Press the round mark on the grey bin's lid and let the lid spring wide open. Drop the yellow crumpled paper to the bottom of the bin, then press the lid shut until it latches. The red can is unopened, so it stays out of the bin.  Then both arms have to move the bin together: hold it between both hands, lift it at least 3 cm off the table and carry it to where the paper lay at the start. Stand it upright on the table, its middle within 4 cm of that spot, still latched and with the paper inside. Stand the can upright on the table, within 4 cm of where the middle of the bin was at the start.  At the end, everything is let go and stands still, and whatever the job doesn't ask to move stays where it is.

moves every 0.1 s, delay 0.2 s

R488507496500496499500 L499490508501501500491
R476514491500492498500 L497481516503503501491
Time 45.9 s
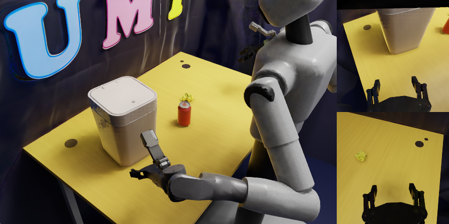C538 R591685601421557523526498597072e676666516 L477689415460558571587501549073e582662364

R460523486500487496500 L495466529505505503477e483491486
R450529483500484494500e495491536 L493458535506506503482e476489483
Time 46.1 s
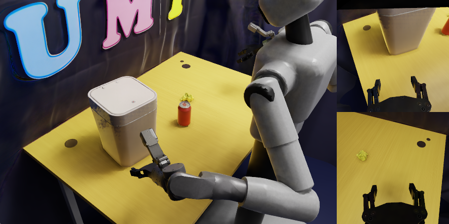C538 R588687600421558520522498597072e675666517 L477687417460557572588500548068e581662364

R445531480500482494500e489489543 L495459540505508502472
R446533479500481494500 L492458543506507502481
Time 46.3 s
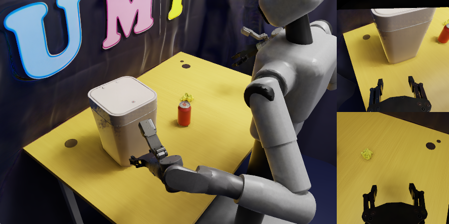C538 R580692597421561512513497599072e674666522 L475679423462552576589500545054e578661362

R444533480500481494500 L491460549506506503474
R443531482500481494500 L491464552505505503483e458501500
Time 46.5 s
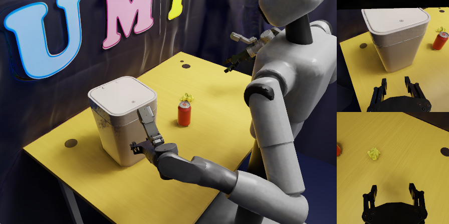C538 R569699593423564502500497600072e671664531 L474671431465549580591499541038e571660360

R444529482500481495500 L492471554504505502481e457501503
R445528482500482495500 L492478554503505502489
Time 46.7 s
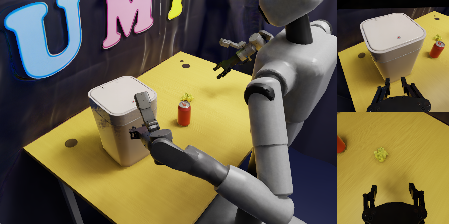C538 R558707588427567492487497599072e664664538 L472663441467545583593498538022e563661360

R456520485500487496500e456495525 L494484544503504502487
R466513489500490497500e466493519 L496489532502502501494
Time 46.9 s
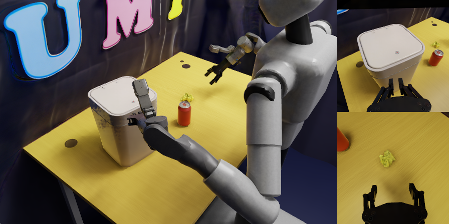C538 R548713585431571483473498596072e655664545 L470658451469542585594498535010e555661361

R484507498500495498500 L498495516
R493501499 L500497505
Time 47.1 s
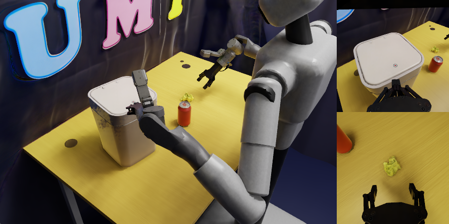C538 R540717582435572476465499594072e647663549 L469655459470540586594499533000e548663363

L500500500
R499500498
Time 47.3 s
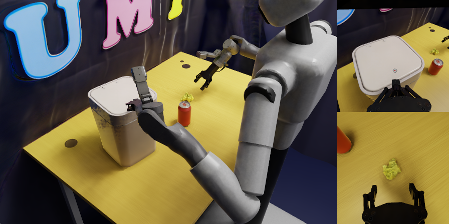C538 R537718582436573475463500593072e643663551 L469654462470540587595499533000e546663365

R499500498
R499500498
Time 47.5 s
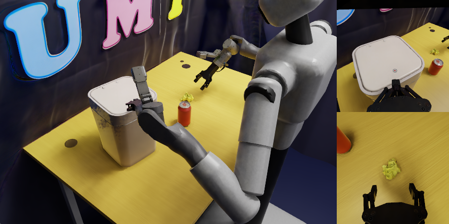C538 R537718582436573475463500593072e643662551 L469654462470540587594499533000e546663365

hold
hold
hold
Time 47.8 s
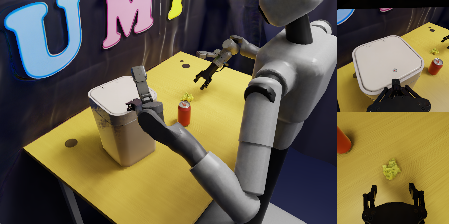C538 R537718581436573475463500593072e643663551 L469654462470540587594499533000e546663365

R492507497 L497504510
R486515494501500500500 L493507521
R480522491 L491511530
R477526490501500499500 L490513535
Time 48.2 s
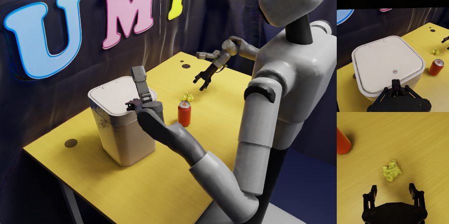C538 R535720580436573475463500593072e642663550 L468655465470540587594499533000e544663366

R478525491 L493515526
R480521493 L496516516e494500504
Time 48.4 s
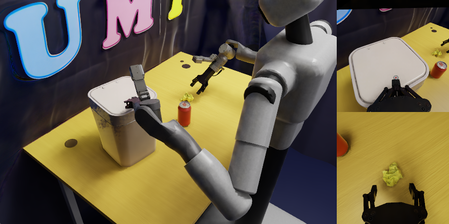C538 R531725579437573475463499593072e638665549 L466658471470540587594499533000e541664368

R485517496 L498516506e501499499
R488514497 L500515502
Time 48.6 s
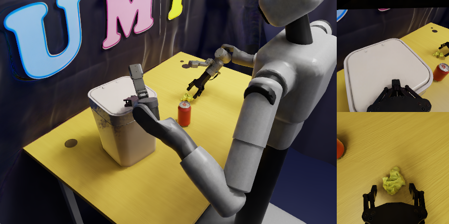C538 R527730576437574475462499593072e633666548 L465660475470540587595499533000e539665370

R494508499500500499460 L500510500
R498503500500500499460 L500508499
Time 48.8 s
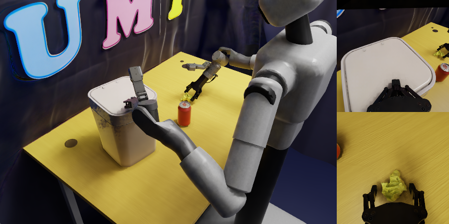C538 R524733575437574475462499593072e630666547 L464663477471539587595499532000e539665370

R500500501500500500460 L500496495
R500501501500500500476 L501485492
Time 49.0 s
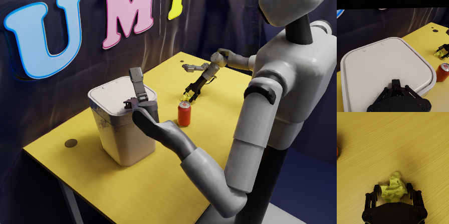C538 R523734575437574475462500593054e628666547 L464663477470539587595500532000e539665370

R500501501500500500476 L503472480
R500500500500500500476 L505464470
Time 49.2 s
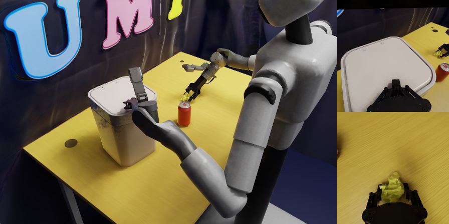C538 R523734575437574475462500593047e628666547 L464662476471540587595498532000e539665369

R499485499499504504490 L506469458
R497470497498508507490 L508476452
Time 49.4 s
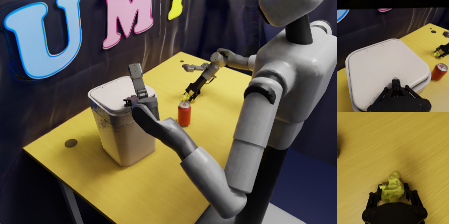C538 R523734575437574475462500593047e628667547 L466656471471540587595498532000e539663368

R499466498498509508490 L506485460
R499468498498508508490 L504489471
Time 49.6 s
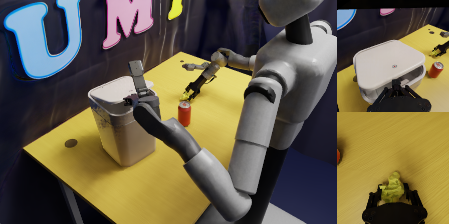C538 R522730575434571476466500594047e630667546 L467650463472540587595498532000e542661364

R501482500499505504490 L502496485e508492491
R501494501 L500499495e504494494
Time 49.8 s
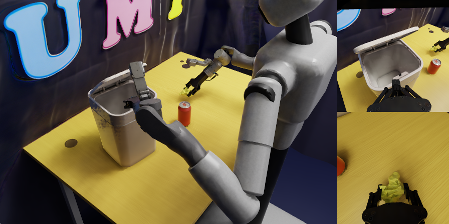C538 R521723574429567479471499596047e635669544 L468647455471540587595499532000e545659361

R501500502
R501500502
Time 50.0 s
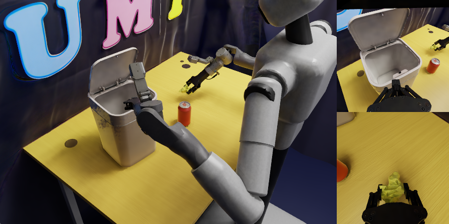C538 R521720573427565480474500596047e637670543 L469646453471540587595499532000e546658360

R501500502
R501500502
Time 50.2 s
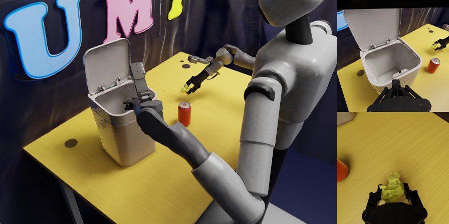C538 R521720573427565480474500597047e637670543 L469646453471540587595499533000e547658360

R501500502
hold
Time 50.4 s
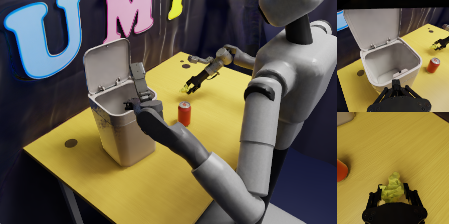C538 R521720573427565481474499597047e637670543 L469646453471540587595499533000e547658360

hold
hold
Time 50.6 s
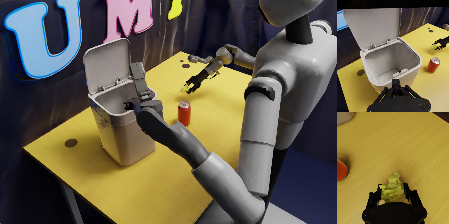C538 R521720574427565481474499597047e637670543 L469646453471540587595499533000e547658360

hold
R494489493501498502490
R489478485502497504490
R481462474503496506490
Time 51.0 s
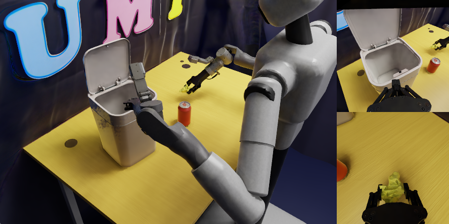C538 R521720574427565481474499597047e637670543 L469646453471540587595499533000e547658360

R477454467503495507490
R473448463504494509490
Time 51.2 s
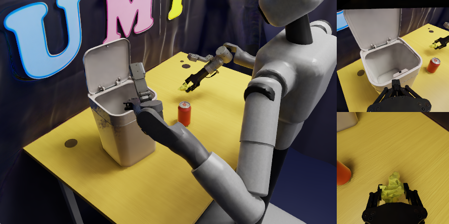C538 R519714570425563481472496596047e637670543 L469646453471540587595499533000e547658360

R473448463504494509490 Le501494495
R473446462504494509490 Le501493494
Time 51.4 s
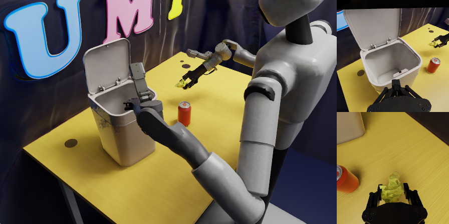C538 R514705564423560480469493595047e637670542 L469646453471540587595499533000e547658359

R473446462505494508490 L500502499
R473446462505494508490
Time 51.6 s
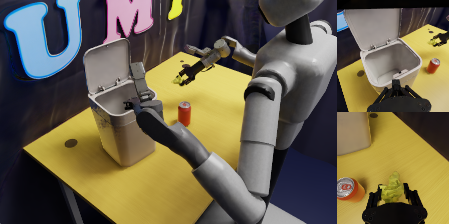C538 R509694557420556478466488593047e635671541 L469646453471540587595499533000e547657359

R472446461505494509490
R471450459504494509490 L490492504502500502500
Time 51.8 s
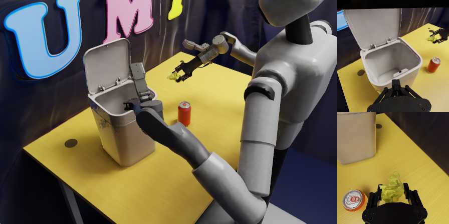C538 R504684550418552477464483592046e632671541 L469646453470540587595499533000e547656358

R469453456504494508490 L480484507503499504500
R467458453504494508490 L472477510505498506500
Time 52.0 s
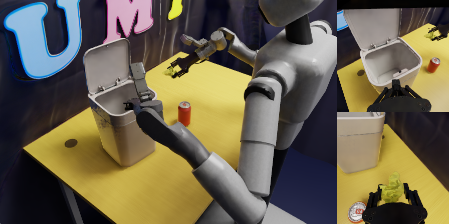C538 R498674542416548476462478590046e627670541 L468646453470540587595499533000e546656358

R465461450504494508490 L469474512506498507500
R464469447503495506490 L467473513506498507500e475491505
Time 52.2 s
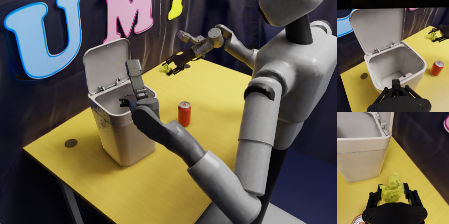C538 R492665534414544474460474588046e620670540 L464642455468536588594502534000e543656359

R463474445503496506490e459496480 L467473513506498507500e475489504
R462483443503496505490e461495477 L466474512506498507500
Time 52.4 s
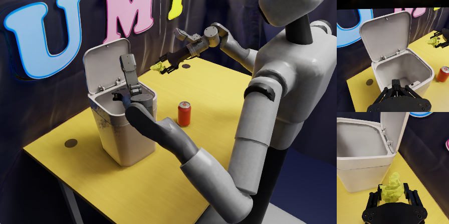C538 R485658525413541472458469586046e613669538 L457637457465531589594505535000e538655361

R461488441502496504490 L466474512506498507500
R461495443502496503490 L466474512506498507500
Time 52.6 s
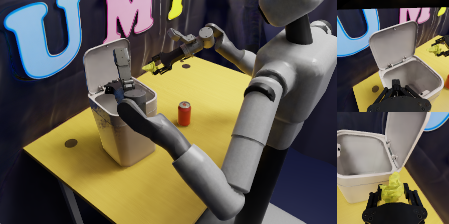C538 R478654514412538472458466584046e605669534 L451631460463525589593508537000e533653362

R462499443501496503490 L467474512506498507500
R471502455501497502527 L472477510505498506500
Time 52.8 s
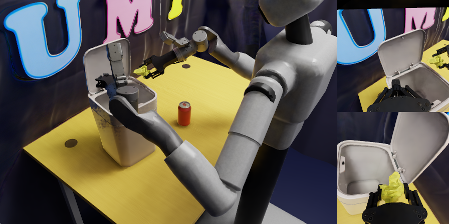C538 R470652503412536470457463583046e598667529 L444626463460519590592512538000e528651363

R479502466501498501527e483488496 L476481508504499505500
R489501483501499501522e491491506 L486490504502499502500
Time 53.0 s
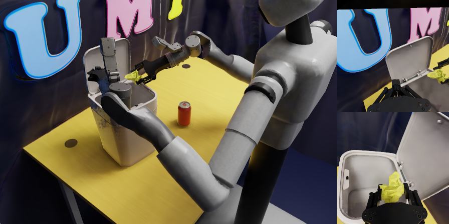C538 R463652493411534469456462582048e592666525 L438621465458513590591514540000e524648365

R497501494502499500506 L494497500
hold
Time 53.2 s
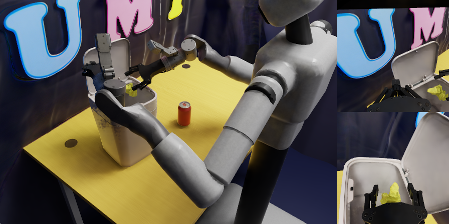C538 R459652487411533468456462581068e589664523 L434618467458510590590516541000e521647366

hold
hold
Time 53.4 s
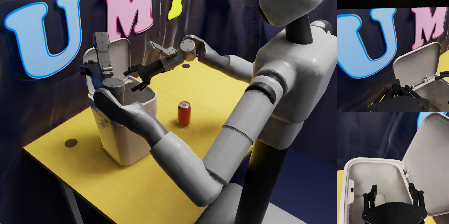C538 R459652487411534468456461581071e589663524 L433617467457510590590516541000e520646366

hold
hold
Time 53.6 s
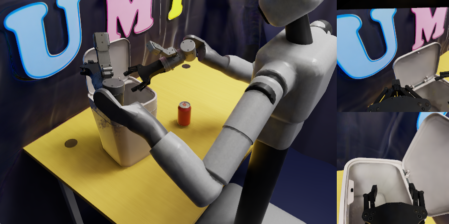C538 R459652487411534468456461581071e589663524 L433617467457510590590516541000e520646366

hold
R510499507501501500500 L497496514497502497500
R521499514502501500500 L494491528495503495500
R535498524505501501500 L492483539493504494500
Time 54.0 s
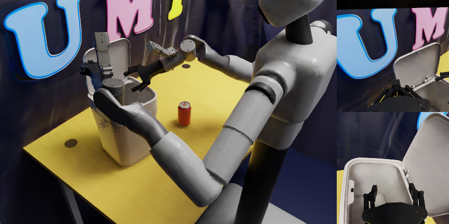C538 R459652487411534468456461581071e589663525 L433617468458511590590515541000e519645366

R525499518504501501500e521502524 L493486531494503495500
R529498521504501501500e525501527 L491482535494504495500
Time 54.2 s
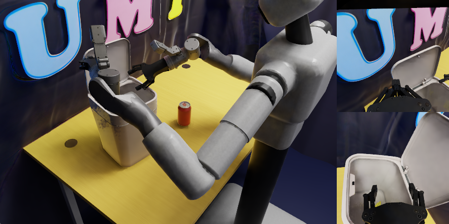C538 R464652491411535469456459580071e593664528 L432616474461517590592512538000e513639368

R520498514503500500500 L494485530496503496500
R527506523509503501500 L494483542497504496500
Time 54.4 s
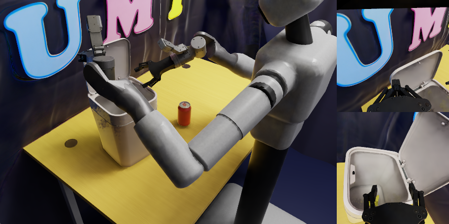C538 R470652495411535471457457579071e598665533 L430614480463523590593510535000e507634373

R536514530515505501500 L490488551495504495500
R531529530522506501500 L491493558498503496500
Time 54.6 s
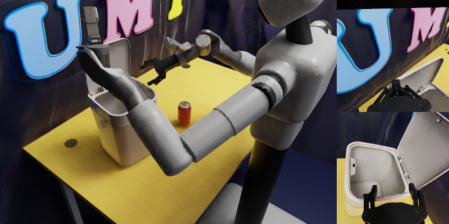C538 R474652499411536473458453578071e602665537 L428612487466528590594508533000e501633381

R518537522527507502500 L490498552
R507548512528507501500 L502515529
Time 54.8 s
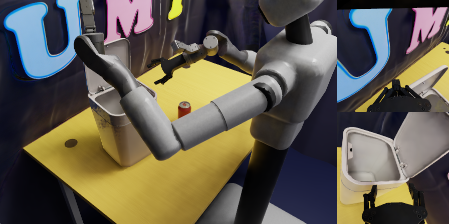C538 R481655506409538482462443573071e609666541 L426611497469532589595506531000e496631392

R501552507527506501500 L515523509
R493557498521505500500 L527521487
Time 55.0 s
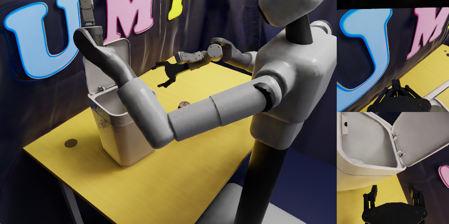C538 R483663511408538496468429562071e613666544 L424612506469532590595505531000e494631399

R488558492516504500500 L533514474
R488545487510502499500 L536513466
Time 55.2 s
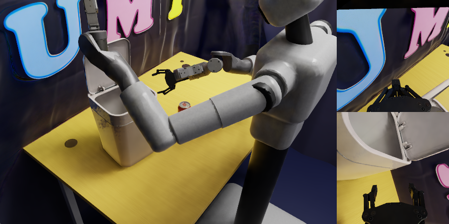C538 R483673512407537507471418549071e614666543 L428616506469532590595505531000e496634397

R490533488506501499500e494511478 L538518465
R494514494e498508485 L539526466499501499500
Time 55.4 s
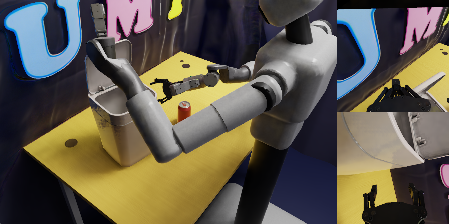C538 R480684511408536513472413541071e612668540 L435618500469531590595505531000e499638389

R499507496 L538530467
L535538470499501498500
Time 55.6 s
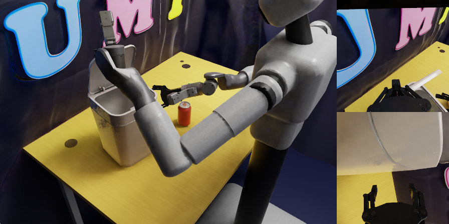C538 R479689509408535515472412538071e611670536 L442621493470531590595504530000e505640380

R499498500 L534543473499502498500
R499498500 L530548477499502497500
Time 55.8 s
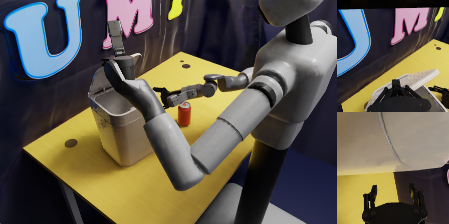C538 R479690509408536515472412538071e611671535 L449627487470531590595504530000e512642372

R499498500 L526550480500501496500
L521551486501501497500
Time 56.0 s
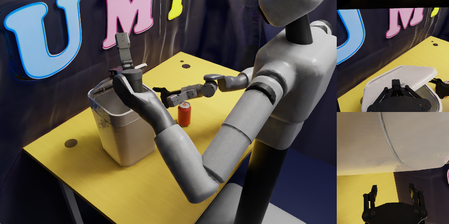C538 R479690509408536515472412538071e611671535 L455635482472532591596503529000e520646366

L517552491
L513545495500501497500
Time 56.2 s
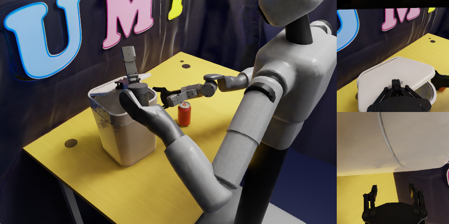C538 R478690509408535515472412538071e611671535 L460645478473532591596502528000e528650363

L509537498
L504527499
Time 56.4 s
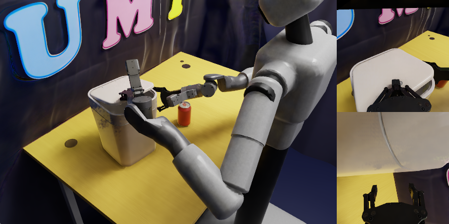C538 R478690509408535515472412538071e611671535 L463654477474532591596501528000e534653361

L502522500
L501513500
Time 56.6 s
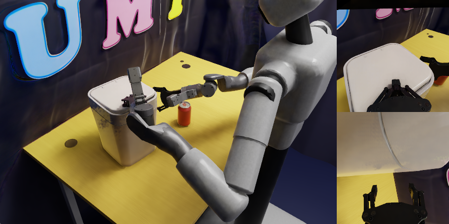C538 R478690509408535515473412538071e611671535 L464660476474532591596500527000e537654361

L501508500
L501494498
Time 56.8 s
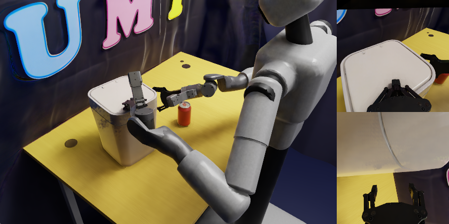C538 R478690509408535515473412538071e611671535 L464663476474531591596500527000e538655361

L501481498
L489474482
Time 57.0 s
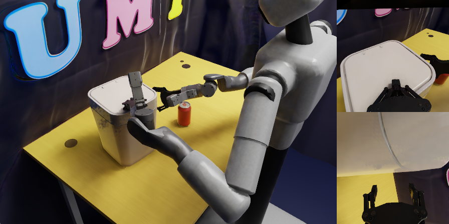C538 R478690509408535515473412538071e611671535 L464663476475531592596499527000e537655361

L478471467
L475482465
